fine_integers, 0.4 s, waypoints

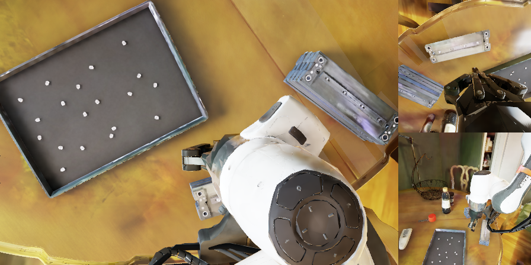R 502 97 52, 2 0 -100, -6 100 0, 5. Camera 583 223 681, -9 -15 -98, 2 -99 15
50239,9746,5175,-970,31227,25,452

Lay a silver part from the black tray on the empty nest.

47417,7463,7844,5458,30936,-19,0
